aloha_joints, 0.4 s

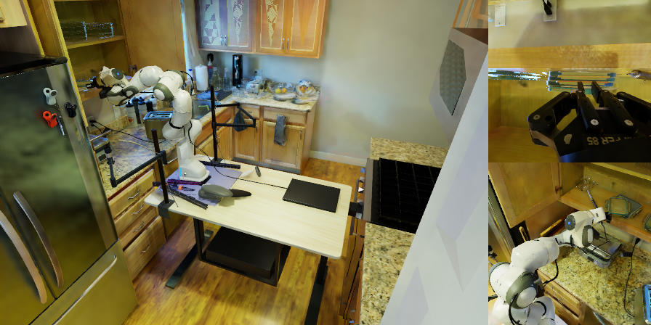R joints -43 -24 43 -129 -13 180 30, 656 56 549, 92 -14 -36, 15 99 -1, 15. Camera -1023 1468 1090, 32 -80 -50, -93 -38 0
[-0.759, -0.419, 0.752, -2.259, -0.227, 3.141, 0.515, 0.18]

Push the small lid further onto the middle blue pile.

[-0.935, -0.345, 0.907, -2.174, -0.277, 3.186, 0.555, 0.19]
